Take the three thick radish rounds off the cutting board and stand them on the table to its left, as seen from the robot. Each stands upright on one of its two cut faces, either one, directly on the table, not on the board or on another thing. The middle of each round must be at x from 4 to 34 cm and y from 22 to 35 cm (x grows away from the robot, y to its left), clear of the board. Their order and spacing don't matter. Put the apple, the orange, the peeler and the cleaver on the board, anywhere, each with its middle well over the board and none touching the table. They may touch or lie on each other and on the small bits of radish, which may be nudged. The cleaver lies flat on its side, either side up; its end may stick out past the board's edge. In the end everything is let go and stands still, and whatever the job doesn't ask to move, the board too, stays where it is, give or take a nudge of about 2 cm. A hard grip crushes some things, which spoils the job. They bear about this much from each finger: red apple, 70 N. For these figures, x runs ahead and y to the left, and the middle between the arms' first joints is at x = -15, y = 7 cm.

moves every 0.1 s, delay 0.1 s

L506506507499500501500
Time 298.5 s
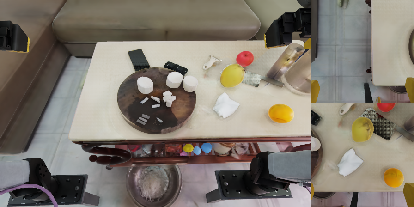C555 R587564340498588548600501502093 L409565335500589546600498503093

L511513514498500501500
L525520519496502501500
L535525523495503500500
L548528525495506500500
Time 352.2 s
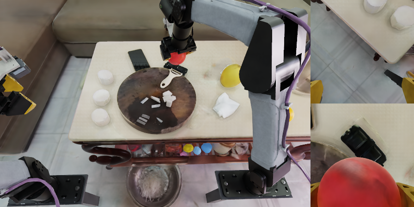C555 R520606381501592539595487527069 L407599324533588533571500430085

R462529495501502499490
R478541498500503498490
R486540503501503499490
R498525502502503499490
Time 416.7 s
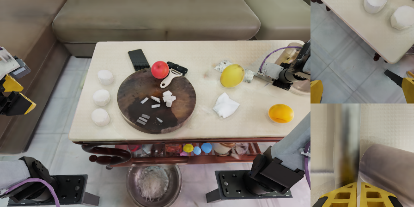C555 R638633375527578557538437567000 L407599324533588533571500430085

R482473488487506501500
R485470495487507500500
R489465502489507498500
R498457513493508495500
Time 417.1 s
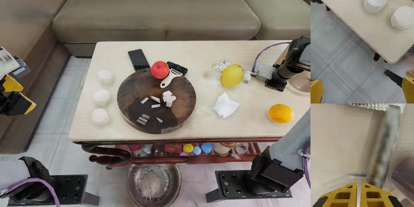C555 R627634369521591537544458579000 L407599324533588533571500430085

R501461516493508494500
R501471515491508494500
R500475514490507495500
R500476514491507494500
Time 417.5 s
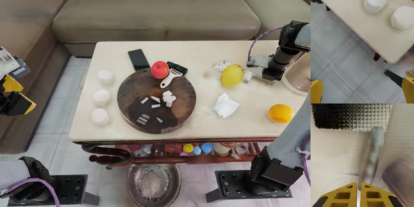C555 R623628373523595523547469582000 L407599324533588533571500430085

R501474515492507494500
R502475518495506493500
R503476521497506493500
R504478522499505492500
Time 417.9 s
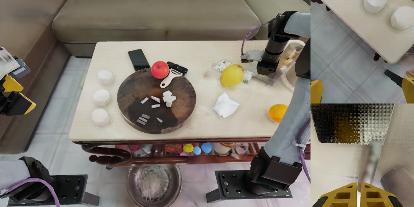C555 R619626377525596508550480584000 L407599324533588533571500430085

R505479524502504492500
R505480522504504492500
R506480522505504491500
R508480519507503492500
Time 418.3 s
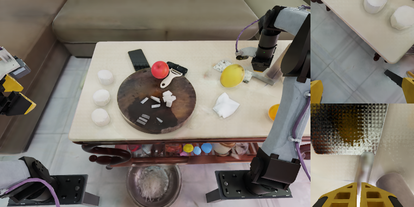C555 R617626381529596501552484584000 L407599324533588533571500430085

R510480516508502493500
R511480513508502494500
R513480514509502495500
R512480515509501495500
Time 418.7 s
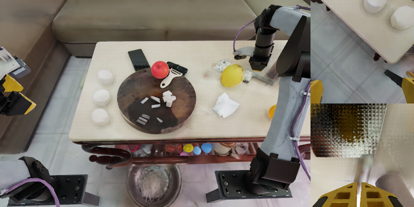C555 R616626382531595499553484584000 L407599324533588533571500430085

R512480516510501495500
R511482515509501496500
R508485512508500497500
R506487511507500498500
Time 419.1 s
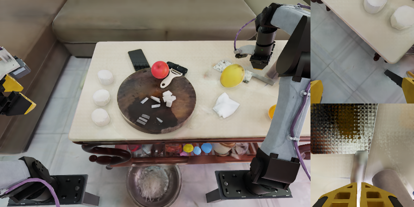C555 R617624383533594500553481583000 L407599324533588533571500430085

R504490508506500498500
R503490506505500499500
R502491504504500499500
R501492502
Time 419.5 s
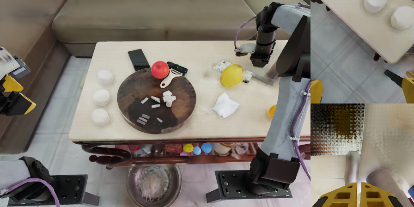C555 R618624385535594504552477582000 L407599324533588533571500430085

R501492500
R501493499
R501496498
R501500498
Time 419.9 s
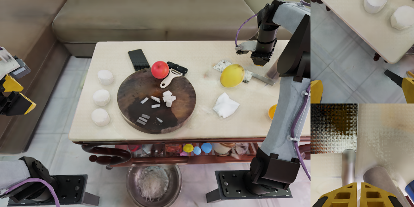C555 R618621386535593506552475581000 L407599324533588533571500430085

R500504498
R500505498
R500505498
R499505498
R499505498
R499505498
R499504498
R499504498
R499504498498500501540
R499503499498500501540
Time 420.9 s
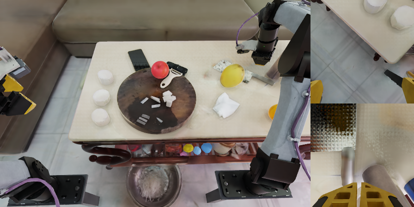C555 R618621386535593507552474581007 L407599324533588533571500430085

R500512497497502503539
R501521496496504506515
R503532496495505507508
R504542497495506508500
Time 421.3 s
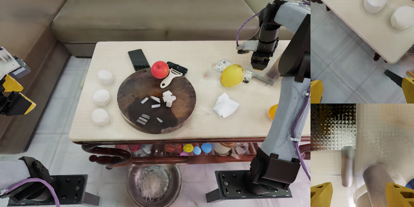C555 R619622385535594506553475581053 L407599324533588533571500430085

R503543497495505507500
R501538498496504506500
R499530498497503504500
R498526498497502504500
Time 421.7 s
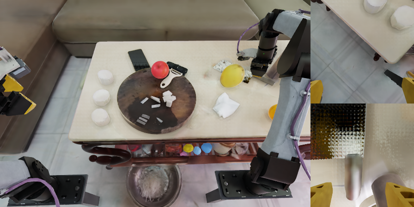C555 R622630383532595499557482580053 L407599324533588533571500430085

R497523498498502503500
R497521499498502503500
R497519499498501503500
R497517500498501503500
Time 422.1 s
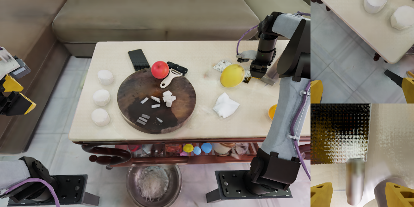C555 R622632383531595498557482580053 L407599324533588533571500430085

R497517500498502503500
R497517500498501503500
R498514500499501503500
R499507501
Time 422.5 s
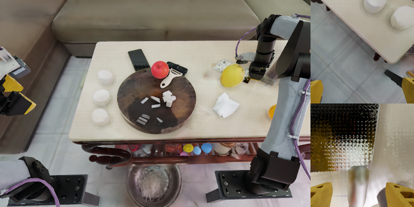C555 R622635382530595496558485580053 L407599324533588533571500430085

hold
hold
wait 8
R499499502501501501460
R499499502501501501460
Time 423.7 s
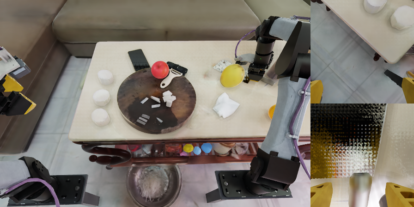C555 R622636383529596496558486580044 L407599324533588533571500430085

R500499501501501500465
R500499501501500500477
R500499500500500500477
R500499500500500500477
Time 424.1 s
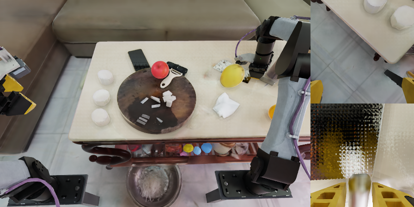C555 R621636383529596497559485579023 L407599324533588533571500430085

R497500498499505500490
R495501495498510501490
R493500499499515502490
R491500499499518503490
R490495506504520504490
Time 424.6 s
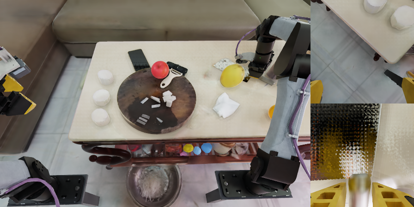C555 R622636384528596496566483573023 L407599324533588533571500430085

R488489512508522504490
R486484518513522504490
R485480523518522504490
R485475520518518503490
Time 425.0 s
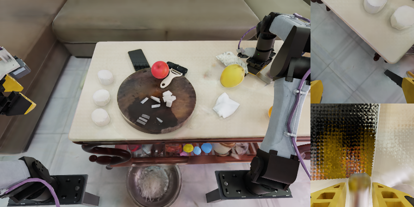C555 R621635388526597499581479555023 L407599324533588533571500430085

R484469521520515502490
R481456515518509502490
R479444511515504503490
R483429508513497499490
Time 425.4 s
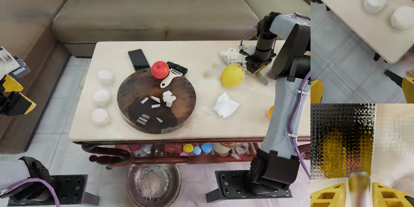C555 R620634389525597503589476540023 L407599324533588533571500430085

R490415503511492495490
R492404499510489491490
R492400496509486490490
R488411497509485490490
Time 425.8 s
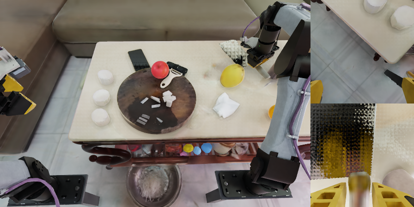C555 R617623390524597509588475541023 L407599324533588533571500430085

R486425498508486490490
R490443497506490492490
R494455498505493493490
R498459498505495493490
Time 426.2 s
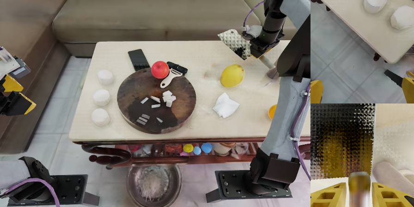C555 R614612390525596514583471547023 L407599324533588533571500430085

R500459499506496493490
R500459500507496493490
R500459500507496493490
R500460500507496494490
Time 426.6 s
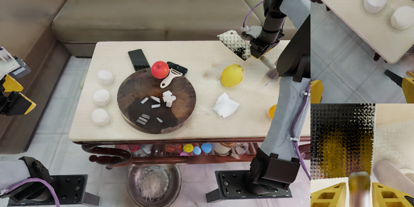C555 R614611389526596513582471549023 L407599324533588533571500430085

R499466501506497495490
R500477501505498497490
R500493500
R501505499
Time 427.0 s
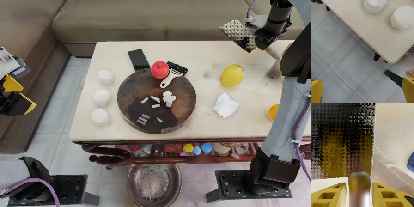C555 R613599389531593522579463549023 L407599324533588533571500430085

R501511500
R500511500
R500510500
R501509501
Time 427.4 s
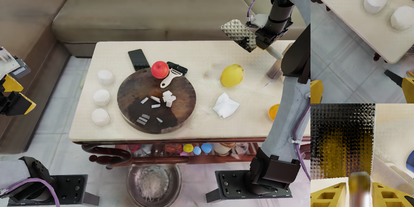C555 R613600389530593521579463550023 L407599324533588533571500430085

R501506503
R501503504
R501502504
R501502504
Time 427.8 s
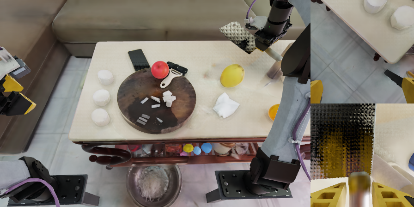C555 R613601388530593519579464550023 L407599324533588533571500430085

R501502503
R500503503
R500503502
R500503501
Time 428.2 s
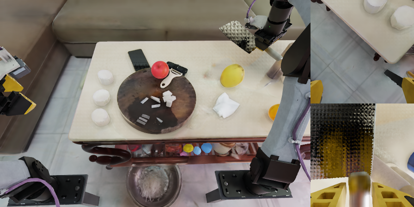C555 R613601389530593521579463550023 L407599324533588533571500430085

R500503501
R500503501
R499503501
R500503501
R500503501
R500503500
R499502501
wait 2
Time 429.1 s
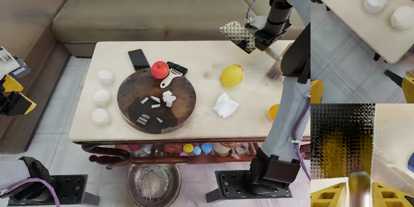C555 R613602389530593520579464550023 L407599324533588533571500430085

hold
R500498500
R500497500
R500497500
R492487500503497502490
R485477500506493504490
R478463496508489505490
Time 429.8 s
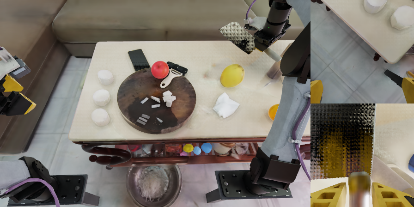C555 R613602390530593520579464550023 L407599324533588533571500430085

R471447492510485504490
R459429487513479502490
R448419482515474500490
R438425476512470496490
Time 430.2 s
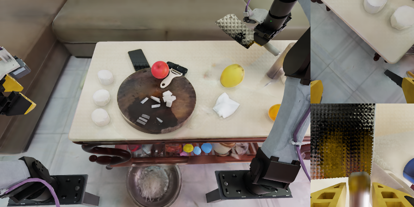C555 R606592390524592530573462557023 L407599324533588533571500430085

R433437474509467491490
R427456475505465489490
R425470477503464487490
R424480479502464487490
